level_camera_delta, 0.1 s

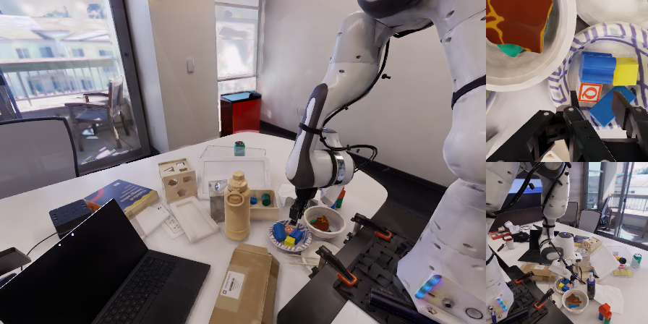R 198 577 645, -10 99 2, -57 -4 -82, 39. Camera 667, 1 48 88, 100 -1 0

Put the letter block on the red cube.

R490512504499499503501
